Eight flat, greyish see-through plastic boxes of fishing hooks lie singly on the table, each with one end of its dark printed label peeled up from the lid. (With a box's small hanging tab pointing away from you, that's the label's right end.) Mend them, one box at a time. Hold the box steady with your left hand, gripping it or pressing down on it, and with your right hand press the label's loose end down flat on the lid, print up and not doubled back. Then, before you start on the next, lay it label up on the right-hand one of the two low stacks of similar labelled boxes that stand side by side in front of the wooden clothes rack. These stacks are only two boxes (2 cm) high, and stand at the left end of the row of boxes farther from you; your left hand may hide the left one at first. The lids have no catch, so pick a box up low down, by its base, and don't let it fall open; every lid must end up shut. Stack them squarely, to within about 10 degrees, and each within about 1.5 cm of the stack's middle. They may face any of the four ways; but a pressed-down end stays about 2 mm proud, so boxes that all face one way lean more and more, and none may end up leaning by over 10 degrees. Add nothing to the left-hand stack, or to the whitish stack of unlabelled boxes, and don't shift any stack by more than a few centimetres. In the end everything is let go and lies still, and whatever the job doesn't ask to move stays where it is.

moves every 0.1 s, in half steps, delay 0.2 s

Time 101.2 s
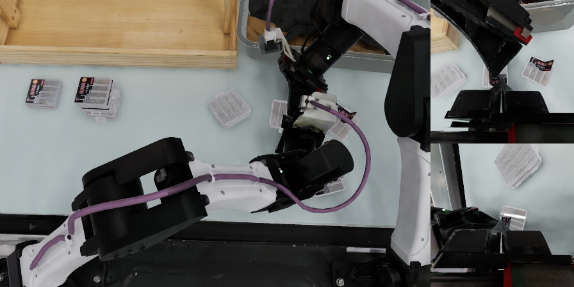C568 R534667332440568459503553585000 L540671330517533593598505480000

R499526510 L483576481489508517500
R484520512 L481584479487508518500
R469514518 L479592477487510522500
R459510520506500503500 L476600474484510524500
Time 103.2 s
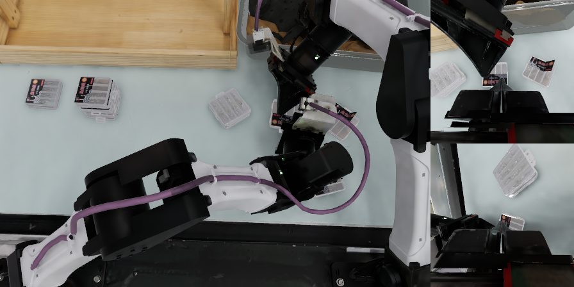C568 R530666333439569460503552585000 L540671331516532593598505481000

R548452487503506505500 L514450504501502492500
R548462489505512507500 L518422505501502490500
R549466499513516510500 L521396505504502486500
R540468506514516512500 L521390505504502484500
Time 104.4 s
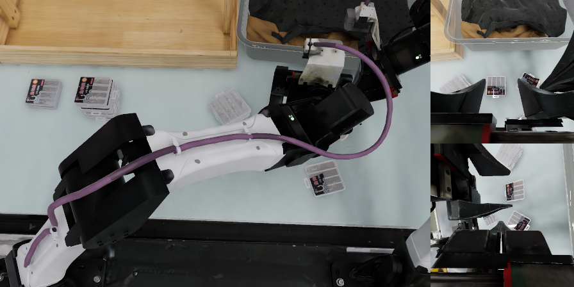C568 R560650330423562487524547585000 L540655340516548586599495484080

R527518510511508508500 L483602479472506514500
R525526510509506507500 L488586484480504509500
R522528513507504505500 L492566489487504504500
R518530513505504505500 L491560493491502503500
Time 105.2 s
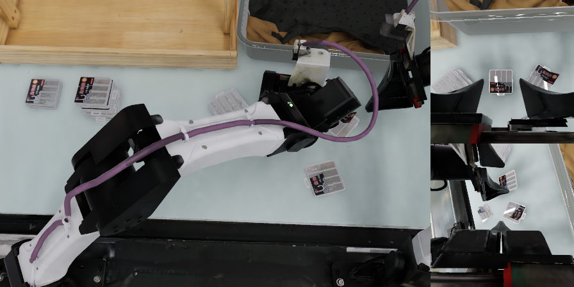C568 R570654330419558497530545584000 L537668338513563576599499484087

R498532512 L498544498494502501500
R500530510500500500500 L496544497495502503500
R500528510 L494544497495502503500
R501524508 L494540497
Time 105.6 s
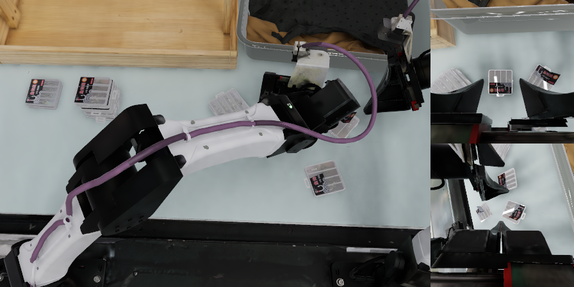C568 R570656329419558497529545584000 L537669338513563576599499484087

R501522508 L492534499
R501520508 L492534499
R501518508 L492534499
R501518508 L492532499
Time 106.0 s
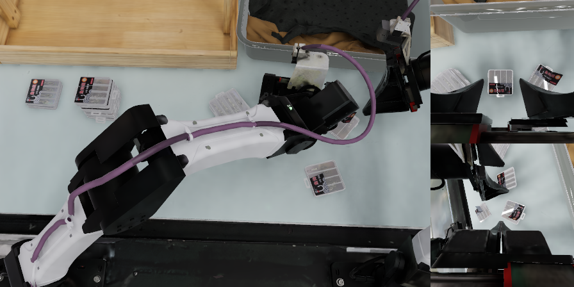C568 R570657329419558497529545584000 L537670338513563576599499484087

R501518508 L494530499
R501516508 L498522498
R499510506 L502510498
R499502504
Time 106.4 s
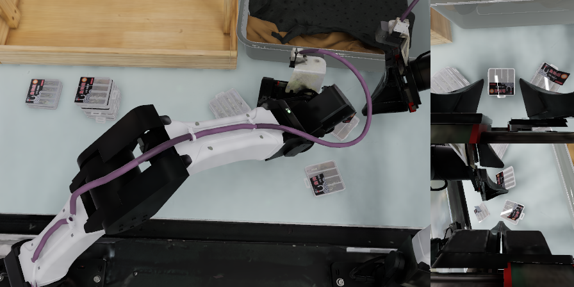C568 R570658330419558497529546584000 L537673338513564575599500483087

L500496502
L500496502
L498496502
L498496502
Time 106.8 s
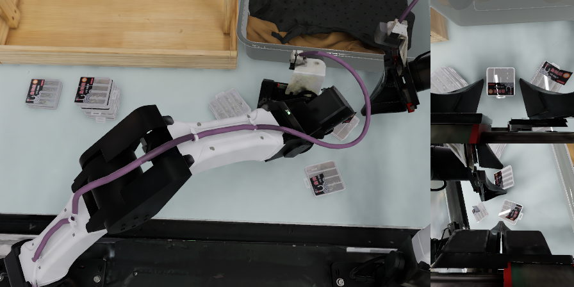C568 R570659331419558497529545584000 L537674337514565575598499483087

L498496502
L498496502
L498496502
L498496502
L498496502
L498494502502500500466
L500490502502500500466
L500482500502500500475
L502476500502500498488
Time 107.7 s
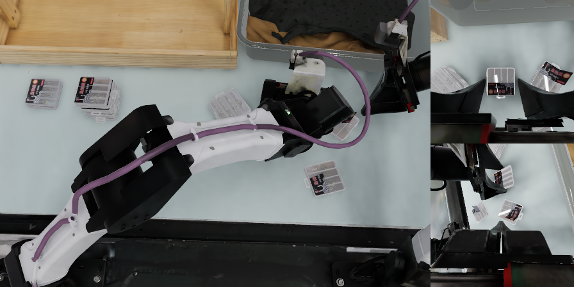C568 R570659331419558497529545584000 L537674338514565575598499483066

L508428503505500495488
L513380506508500489488
L499350508506500489490
L503354509508500487490
L492344511508500485490
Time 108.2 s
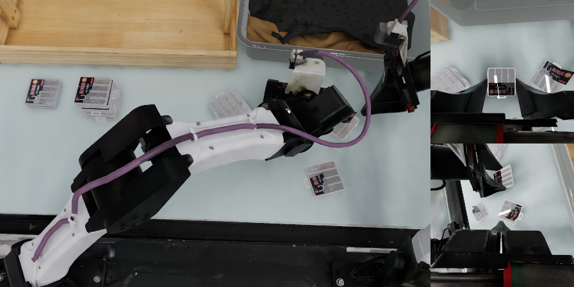C568 R570659331419558497529545584000 L536673337512566574598501483066

L467374507505500493490
L440406497500500500490
L430416497500500498490
L427422499503502494490
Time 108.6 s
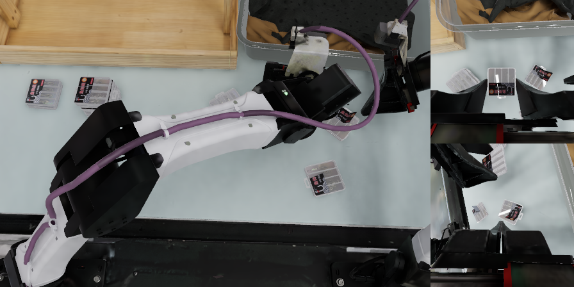C568 R570659331419558497529545584000 L533657338514564575599498483066

L431424504505502491490
L432426506508502489490
L436428509508502487490
L436432509508502487490
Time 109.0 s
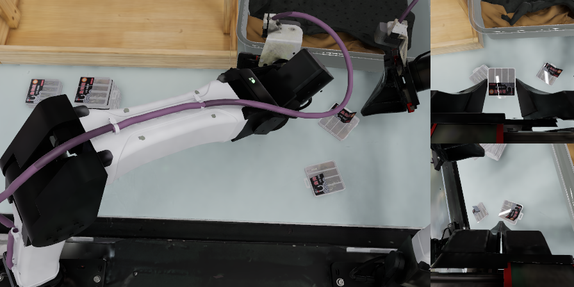C568 R570659330419558497529545584000 L518652338512567574599500484066

L436436511508502487490
L434442510510502489490
L434446510510502489490
L434450510510502489490
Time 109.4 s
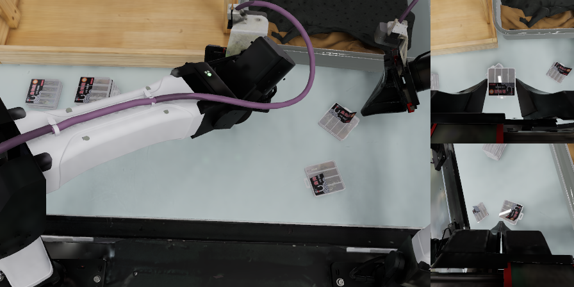C568 R570659330419558497529546584000 L507648338511567574599499486066

L434452510510502489490
L433452512510502489490
L433454512510504489490
L433458512510504489490
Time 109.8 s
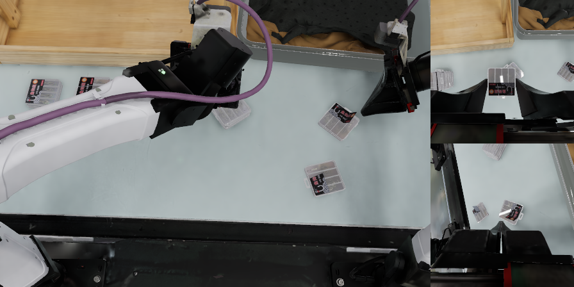C568 R570659330419558497529545584000 L491646339510567574599499488066

L431460512510504489490
L433462512509504491490
L433464512511506492490
L435466513511506492490
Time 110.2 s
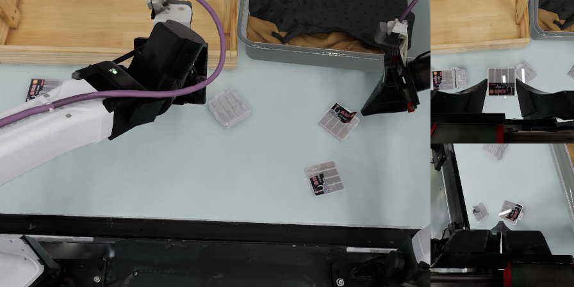C568 R570659331419558497529545584000 L479645340510567574599498489066

L435470513511506492490
L435470515511506494490
L437472515511506494490
L435472515511508494490
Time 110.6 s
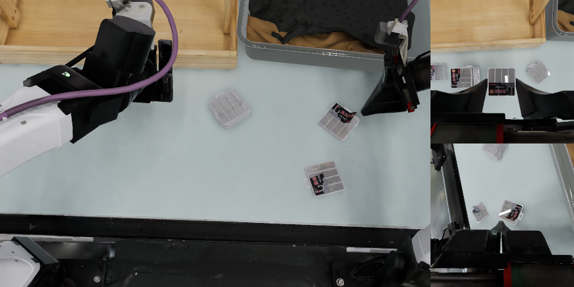C568 R570659331419558497529545584000 L463644340509567574600497491066

L435474515511508494490
L435476516513508494490
L437480517513508494490
L439484517513510496490
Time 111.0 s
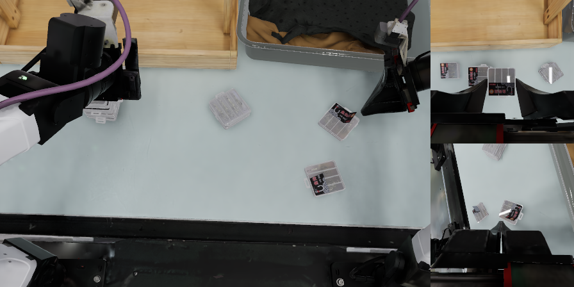C568 R570659331419558497529545584000 L451645341507567574600496493066

L467478517513510496490
L477486519513512496490
L485492520513512496490
L483498518513510496490
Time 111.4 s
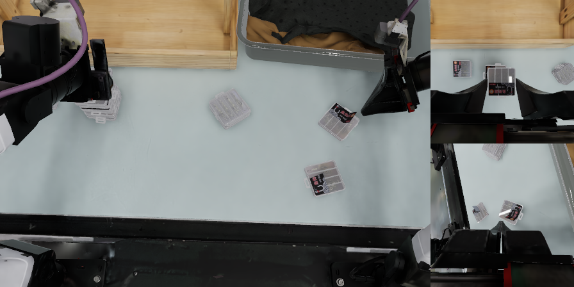C568 R570659331419558497529545584000 L438647342506568573600496495066

L489504519511508496490
L505504521513508496490
L515504520511510496490
L515504520510508498490
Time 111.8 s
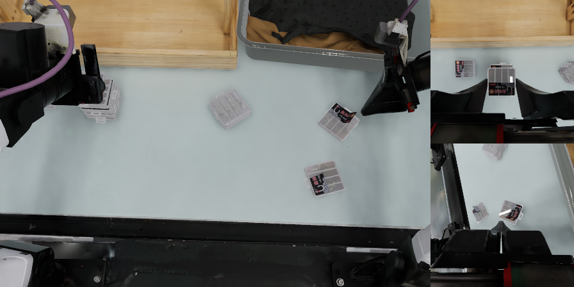C568 R570659331419558497529545584000 L434650341508568573600496493066

L513504520509506497490
L513504520509506497490
L511504520509506497490
L509502520509502497490
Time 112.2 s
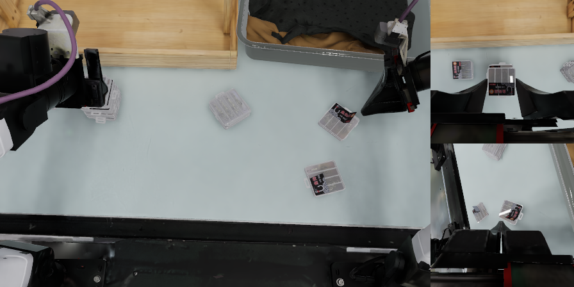C568 R570659331419558497529545584000 L435653341509567573600496492066

L505498519508500499490
L505492519508498499490
L505488519508498499490
L508488517509500497490
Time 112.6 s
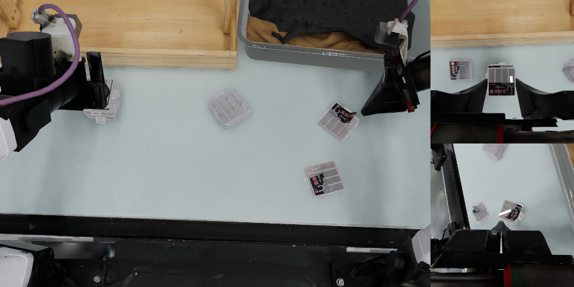C568 R570659331419558497529545584000 L435655342509568573600496492066

L506488517509500497490
L506488517509500497490
L508490515509500497490
L506490515506500499490
L504494511
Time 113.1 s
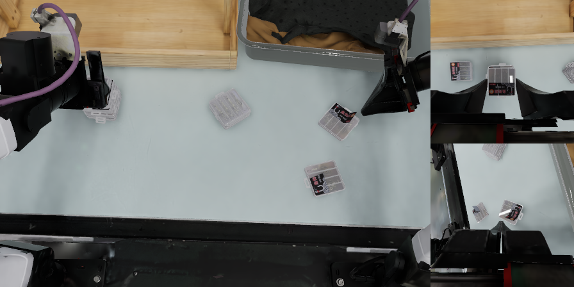C568 R570659331419558497529545584000 L435654343509566574600496492066

L501496506
L501494504
L502494502
L502494502
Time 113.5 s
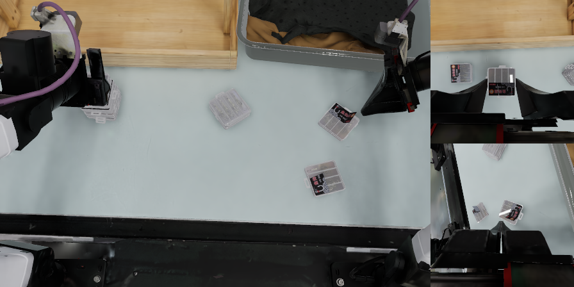C568 R570659331419558497529545584000 L435654344509565575600496492066

L502496502
L502496502
L502496502
L502496502
L502496502
L502496502
L502496502
L502500502502500500504
L502502502
L502502502502500500514
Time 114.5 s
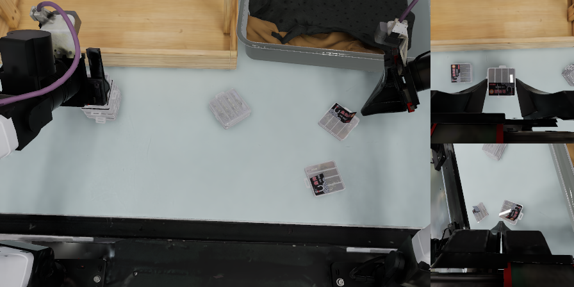C568 R570659331419558497529545584000 L435654344508565575600495493066

L500504500500500500505
L500506498
L501510496
L501506496498500500511
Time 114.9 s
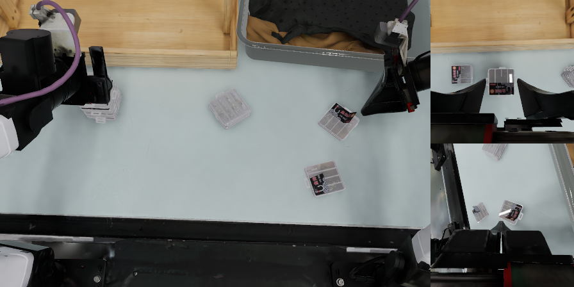C568 R570659331419558497529545584000 L435654345508564576600496493074

L501502496498500500511
L501472496500502500511
L500442498502502498500
L500418498
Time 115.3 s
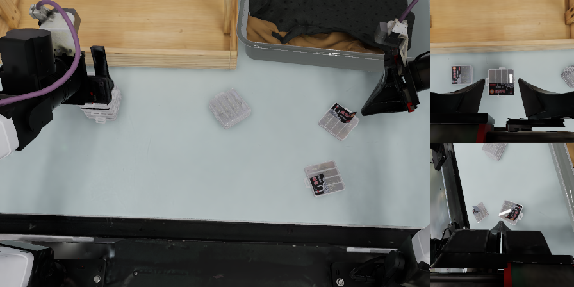C568 R570659331419558497529545584000 L435653345508564577600495493082

L520416485504502499460
L541434468502504498460
L559482444496510499460
L563514433490514500460
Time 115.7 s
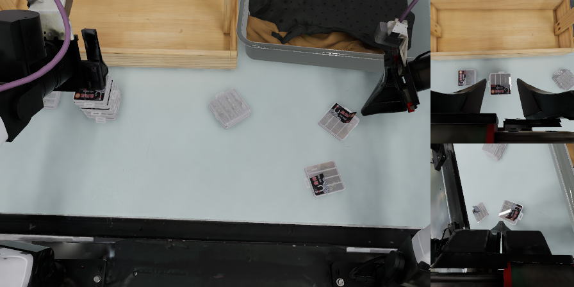C568 R570659331419558497529545584000 L437642347510560580600495492060

L537524445490510502460
L540524449494512501475
L547514457500514502500
L565506455504518501500
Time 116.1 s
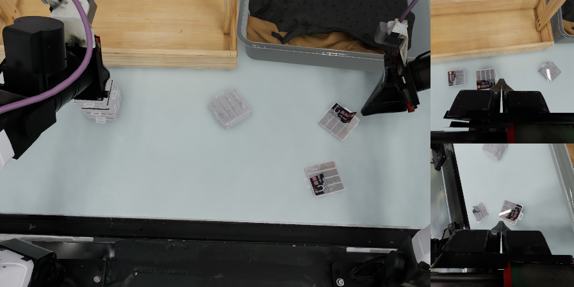C568 R570659331419558497529545584000 L448640341517559579598494483000

L573498456507520497500
L571496460509518497500
L567500459507516497500
L567508459506516499500
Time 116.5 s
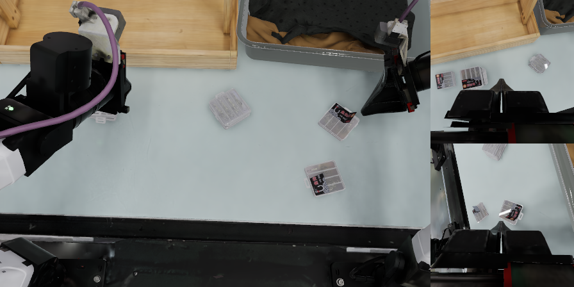C568 R570659331419558497529545584000 L460640335526558577596494472000

L568516462504518501500
L568520464504518501500
L568522466502518502500
L570522466504518503500
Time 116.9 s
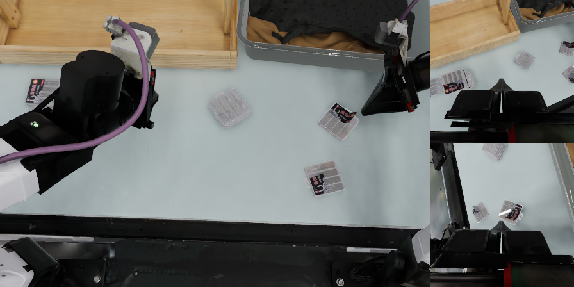C568 R570659331419558497529545584000 L474639328538554575591495459000

L570518466504518501500
L573504471509516497500
L577494475511516496500
L555492486509510497500
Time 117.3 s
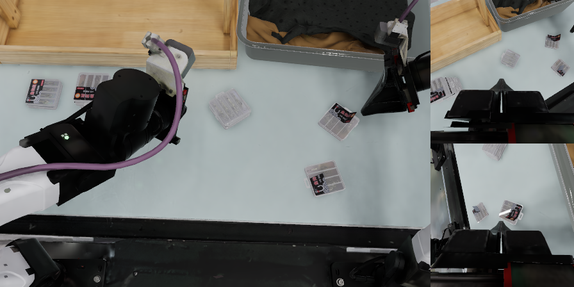C568 R570659331419558497529545584000 L486641323546553572586496449000

L556490488509512495500
L564482489511514496500
L580484482513518496500
L589488475513522496500
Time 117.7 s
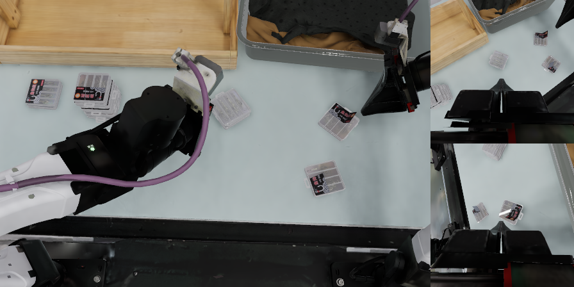C568 R570659331419558497529545584000 L497642318553550569581496441000

R492476489502500498500 L585494474514522498500
R481450477505500497500 L582494476514522498500
R472450459 L582494476514522498500
R462464442 L585492474515522496500
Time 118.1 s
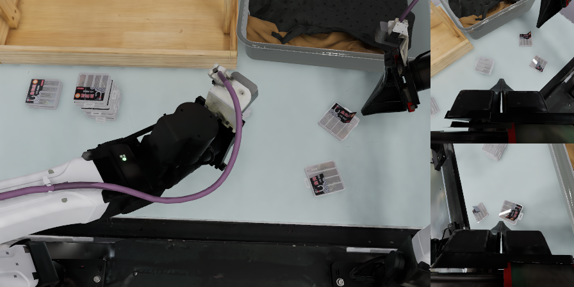C568 R570657331419559499530543585000 L510643313561547563573498431000

R458494431493500503500 L585494472515524496500
R459512433491502505500 L587498471515524496500
R461518439493502503500 L588500469513526496500
R462516446497504504500 L590502467513528496500
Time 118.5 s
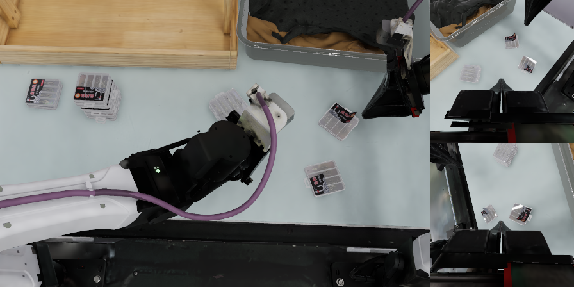C568 R565650323420560500530541586000 L521645308568545558565500424000

R471514467 L564496477511522496500
R473518466 L564500475509524495500
R473524464 L569502470509526495500
R477524466 L560500475509522495500
